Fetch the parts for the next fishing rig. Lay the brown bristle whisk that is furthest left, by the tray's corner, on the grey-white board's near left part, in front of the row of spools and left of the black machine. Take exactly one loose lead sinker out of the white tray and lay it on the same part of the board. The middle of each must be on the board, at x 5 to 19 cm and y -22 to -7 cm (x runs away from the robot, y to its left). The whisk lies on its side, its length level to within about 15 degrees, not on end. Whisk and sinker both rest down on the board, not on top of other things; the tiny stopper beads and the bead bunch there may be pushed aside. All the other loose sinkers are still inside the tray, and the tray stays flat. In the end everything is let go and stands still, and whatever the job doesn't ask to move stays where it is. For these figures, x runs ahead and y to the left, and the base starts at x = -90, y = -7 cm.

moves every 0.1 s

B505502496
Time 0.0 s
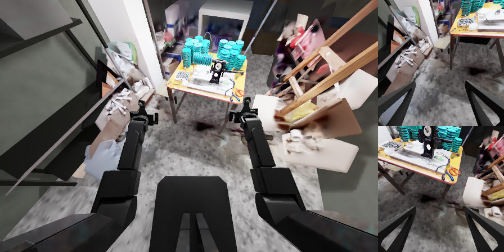C560 R580631349511553584599485497099e584609232 L441633348491553584599515501099e436609230

R499499501 L502499500 B509503493
R499498501 L502499500 B514505491
B517507490
R498499501 B519508489
R499499501 B519508489
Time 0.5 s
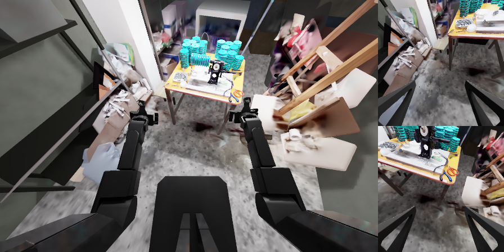C560 R578626348511553584599485496100e582604230 L439629347491553584599515501099e434604229

B519508489
B519508489
B519508489
B519508489
B519508489
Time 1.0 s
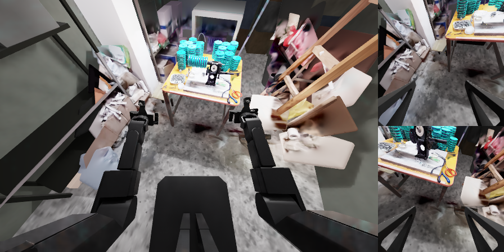C560 R578630351511553584599485496100e582608233 L439632349491553584599515501099e433608231

B518509489
B518509489
B518509489
B519508490
B519508490
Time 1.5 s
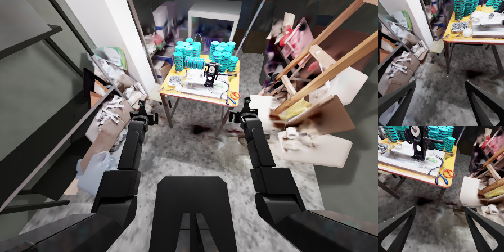C560 R573629354510553584599485497100e578607237 L434632351490553584599515502099e430607234

B519508489
B519508489
B519508489
B518508489
B518508489
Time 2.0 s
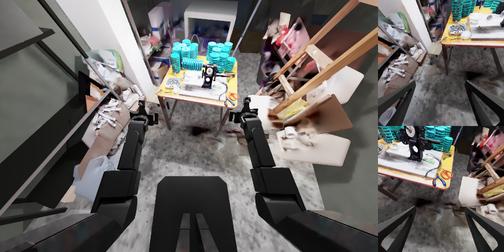C561 R579629352511553584599485496100e583607234 L440631350491553584599515501099e435607232

B518508489
B518508489
B519509489
B519509489
B519509489
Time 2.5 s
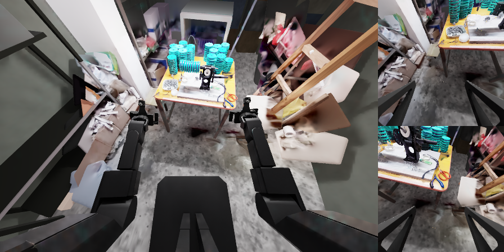C560 R575631353511553584599485497100e579609235 L435633351491553584599515501099e431609233

B519508490
B519508490
B518508489
B518508489
B518508489
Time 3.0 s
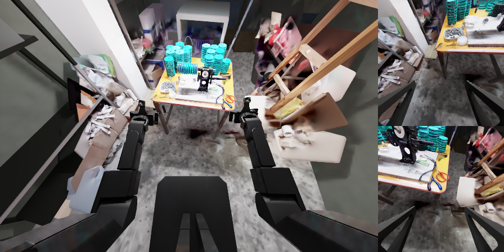C559 R578626355510553584599485497100e583604237 L439628352490553584599515502099e435604234

B518508489
B519509489
B519509489
B519509489
B519508489
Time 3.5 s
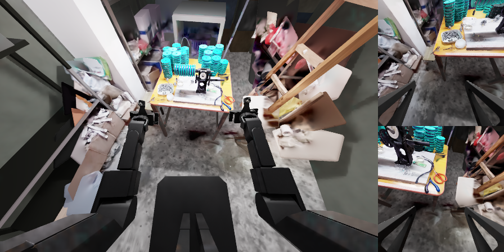C560 R576628352511553584599485497100e581605235 L437630350491553584599515501099e433606232

B518508489
B518508489
B518508489
B518508489
B518508489
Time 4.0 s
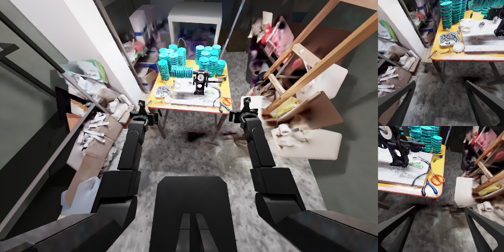C560 R576628344510553584599485498100e581606227 L437630341490553584599515502099e433606223

B519509490
B519509490
B519509489
B519509489
B518508489
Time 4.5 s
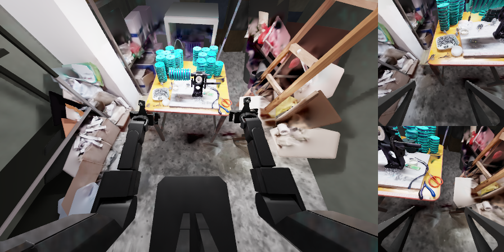C560 R577630350511553584599485496100e581607232 L438632348491553584599515501099e432608231

B518508489
B518508489
B518508489
B518508489
B518508489
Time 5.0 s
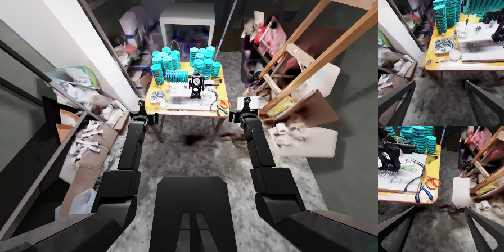C560 R578631349511553584599485496100e582609231 L439633348491553584599515501099e434609230

B518509489
B518509490
B519509490
B519508489
B519508489
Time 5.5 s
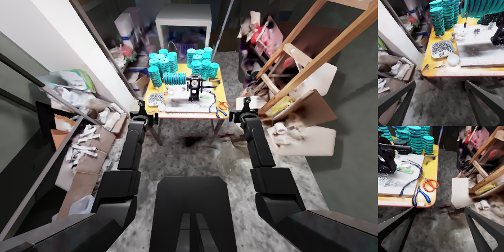C560 R575629349511553584599485497100e579607232 L436631348491553584599515501099e431607230

B518508489
B518508489
B518509489
B518509489
B518509489
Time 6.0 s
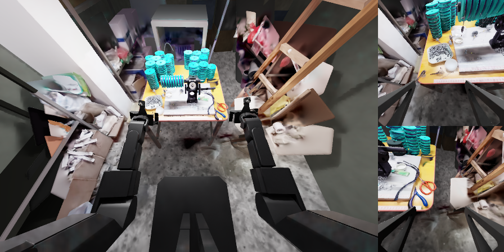C560 R578627350513553584599485495100e580604233 L439629351492553584599515499099e432605233

B518508489
B518508490
B518508490
B518508489
B519508489
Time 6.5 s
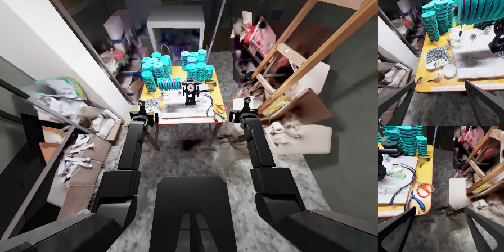C561 R573630351510553584599485498100e579608233 L434633347490553584599515503099e431608229

B519509489
B519509489
B518509489
B518508489
B518508489
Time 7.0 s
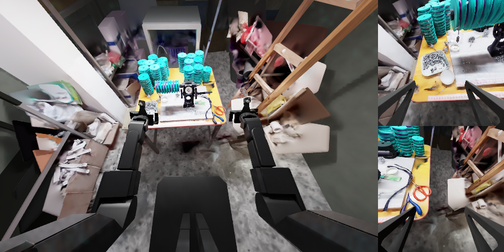C560 R575625353511553584599485497100e580602235 L436627350490553584599515502099e431603232

B518508489
B518508489
B518508490
B514506493
B509504496
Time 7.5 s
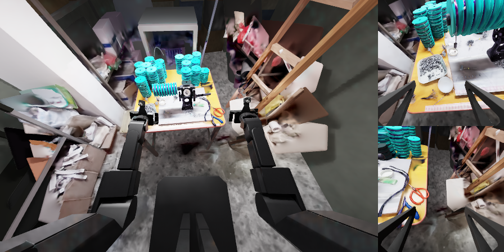C560 R580626348510553584599485497100e586604230 L441628345490553584599515502099e438604227

B505503498
hold
hold
hold
hold
L490505497496501499485
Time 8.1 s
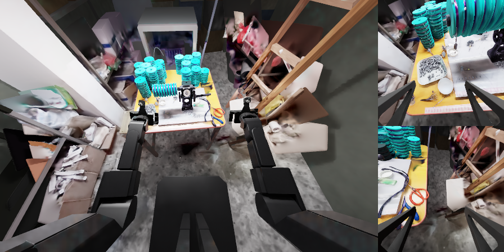C561 R576631352510553584599485498100e582609234 L437633348490553584599515503099e434609230

L480509494492503499485
L464510492488503500467
L455513491485503499475
L468508496491502500488
L471505500491502500484
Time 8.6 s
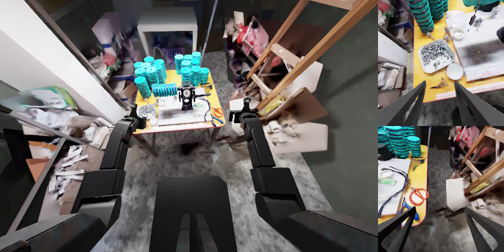C561 R576631352510553584599485498100e582609234 L426641342500571570599509491053e421605230

L472508499487504497483
L460511499485504499492
L456513497486503500500
L470509500491501500500
L480510500494500499500
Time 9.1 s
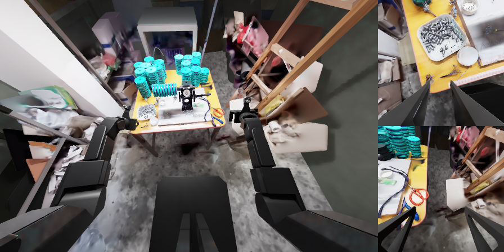C561 R576631352510553584599485498100e582609234 L414648338507585553598504482040e411599235

L485510501495501499500
L481509501495500500500
L482506503497500500500
L488504503498501500500
L492504503
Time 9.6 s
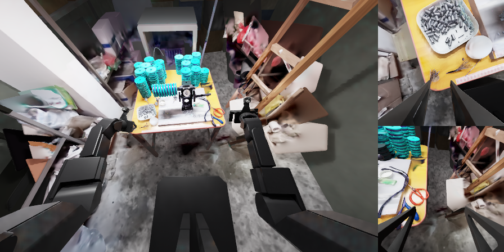C561 R576631352510553584599485498100e582609234 L408654336510588546598500480040e408597237

L493503504
L493502504
L492502503
L492501504
L493500504
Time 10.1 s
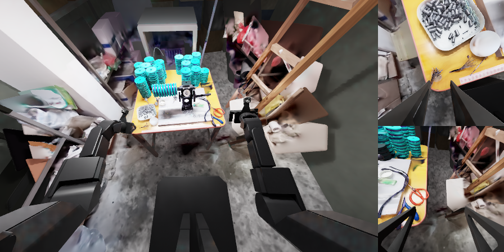C561 R576631352510553584599485498100e582609234 L407657335510588546598499480040e407596238

L495498505
L496496506
L496495506
L496495506
L496495506
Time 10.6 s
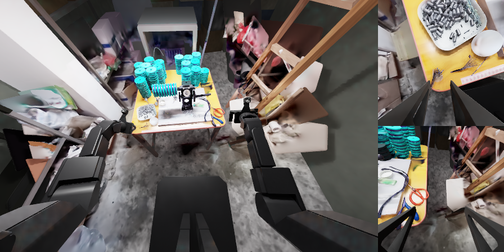C561 R576631352510553584599485498100e582609234 L406657335510588545598499480040e407596238

L498496505
L499499502
hold
hold
hold
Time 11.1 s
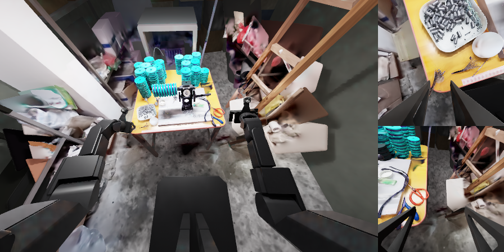C561 R576631352510553584599485498100e582609234 L405656337510588546598500480040e406595239

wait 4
L499501499500505500500
L498502499500511500500
L493502498499512500500
L493503497499512501500
L495504497499512501500
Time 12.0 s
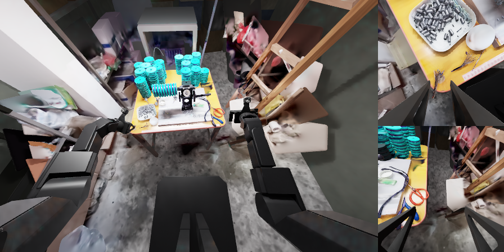C561 R576631352510553584599485498100e582609234 L405657336519588544591500459040e401590243

L496506496498512500500
L494508499499506500500
L493510501
L497513500
L499514502
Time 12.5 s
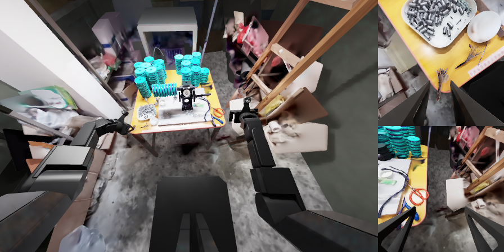C561 R576631352510553584599485498100e582609234 L402660337522588542588501452040e398586248

L500511502
L502509501
L503507500
L503505500
L504503501500500499460
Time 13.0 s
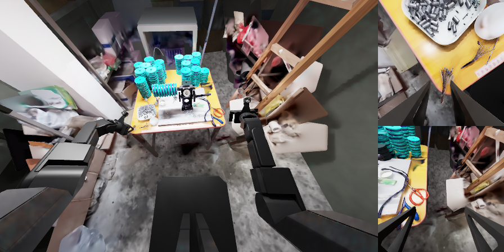C561 R576631352510553584599485498100e582609234 L400663337522588542588501453032e398585250

L505502500500500499460
L505502500499501499475
L505501500
L504501501
L505501500
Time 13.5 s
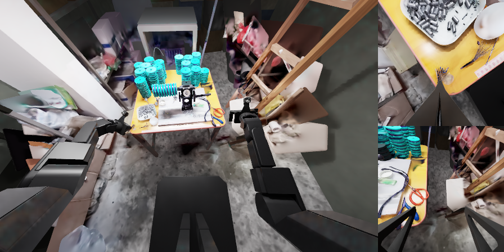C561 R576631352510553584599485498100e582609234 L400663337522588541588500452000e398585251

L505501500
L503492497
L500483493
L503469494
L506462494
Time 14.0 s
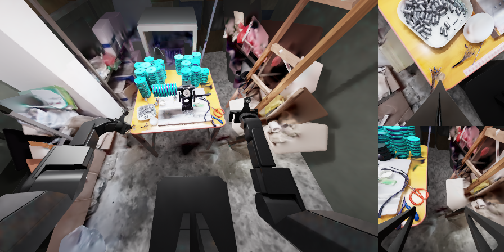C561 R576631352510553584599485498100e582609234 L404659335524589538588497452000e399587247

L501471498504500502500
L496485501504500501500
L493497496
L491500495
L491500495
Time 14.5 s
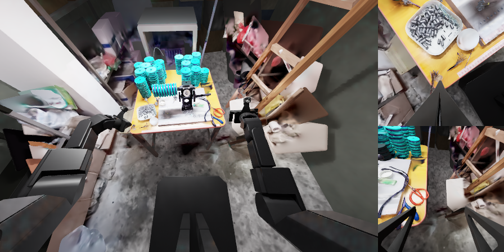C561 R576631352510553584599485498100e582609234 L406651337524588542587500451000e398588243

L491500495
L493501496
L498501498
L500501498
hold
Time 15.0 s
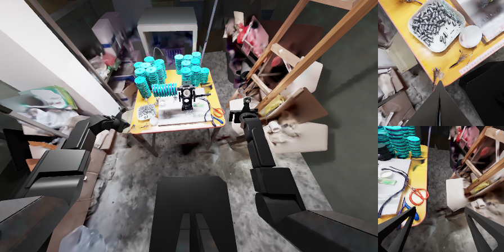C561 R576631352510553584599485498100e582609234 L404651335523588541588500452000e398587243

hold
hold
hold
L499507503500500500528
L498515504500500500528
L498514502498500501520
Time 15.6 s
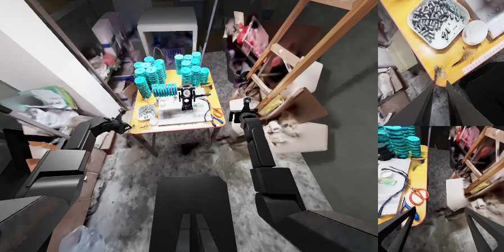C561 R576631352510553584599485498100e582609234 L403654335523588542588500453024e398587243

L502510506499501501506
L502508509
L501510508
L502509506
L504507506
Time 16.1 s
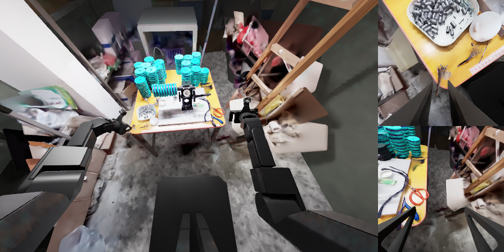C561 R576631352510553584599485498100e582609234 L400658336522588542588501453029e398586246

L505507506
L506507507
L506507507
L507505507
L507503506
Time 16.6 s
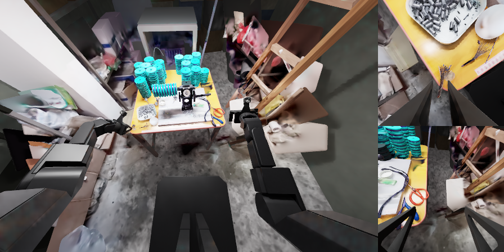C561 R576631352510553584599485498100e582609234 L399661337521588541588500453029e398585249

L508501505
L509500505
L509500505
L509500506
L507499505
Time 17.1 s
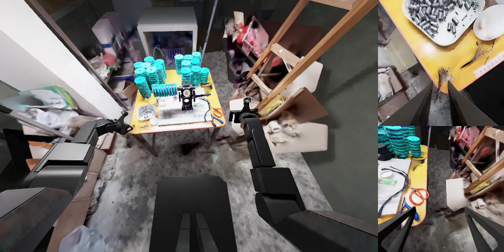C561 R576631352510553584599485498100e582609234 L401662338522588541588500452029e399585250

L503499503
hold
hold
L500501501
L500503501
L501504501
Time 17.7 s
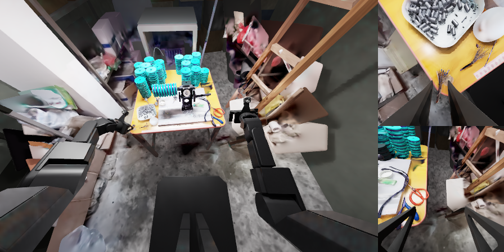C561 R576631352510553584599485498100e582609234 L401662338522588541588501452029e399585251

L501505500
L501504500
L500503500
L500502500
L500502500
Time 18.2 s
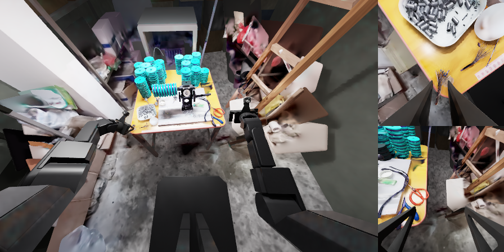C561 R576631352510553584599485498100e582609234 L401664338522588541588500452029e399585252

L501502500
L501502500
L501503500
L500500500
hold
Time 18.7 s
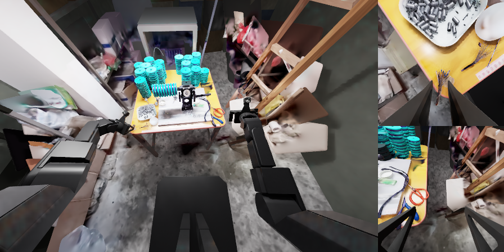C561 R576631352510553584599485498100e582609234 L401664338522588541588501452029e399585252

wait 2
L500500500501500500492
L500499501501500500492
L500500499500500500473
L500500499500500500478
L500501499500500500487
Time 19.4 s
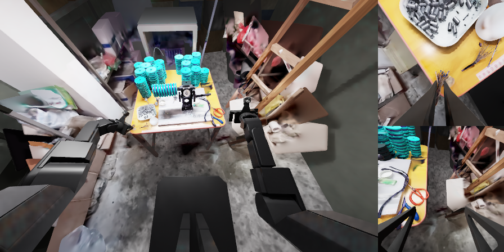C561 R576631352510553584599485498100e582609234 L401664338522588541588501452013e399585252

L500501499500500500487
L500500499500500500487
L501491499
L501483499
L506469498
L510460496
L506471499503501501490
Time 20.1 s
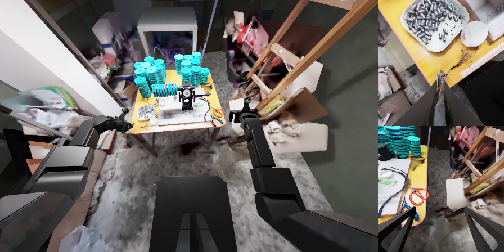C561 R576631352510553584599485498100e582609234 L406654337523589539587499452013e399588246

L500486503504501501490
L495495501
L493498498
L493500498
L492500497
L493500497
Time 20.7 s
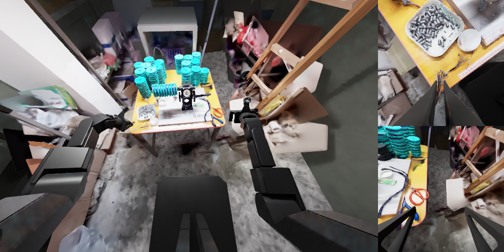C561 R576631352510553584599485498100e582609234 L407651338523588541587500451013e399588245

L495500498
L498500499
hold
hold
L510500502499501500490
L521499505499502500490
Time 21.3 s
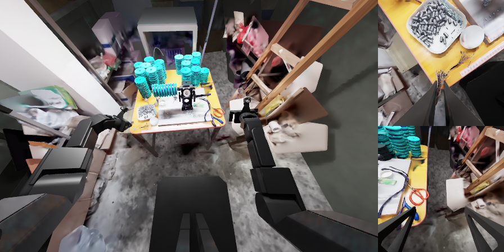C561 R576631352510553584599485498100e582609234 L405652337522589540588501452013e399588244

L535497510501505499490
L549496514502507498490
L547497514501507498490
L546494515502508498490
L543491518502508499490
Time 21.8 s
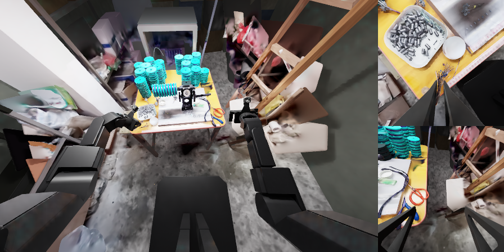C561 R576631352510553584599485498100e582609234 L420653340525589537584499445013e405592247

L546490519502508499490
L549491519502508499490
L549492517503509499490
L548491517503509499490
L547491517502508499490
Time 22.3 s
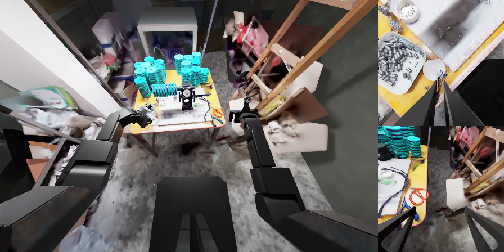C561 R576631352510553584599485498100e582609234 L439652345529589535577500436012e412594254

L548490518502508499490
L547492517501508499490
L546494516501508499490
L545495516501507499490
L545496514501507499490
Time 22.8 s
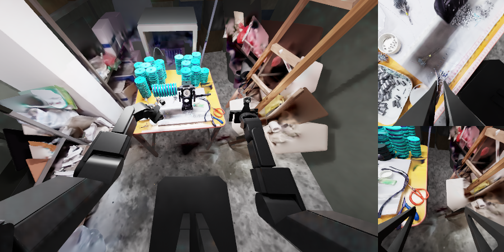C561 R576631352510553584599485498100e582609234 L455650350533589533570500429012e420595262

L545498514501505499490
L545499515500504499490
L543500513500504499490
L537507512
L531516510
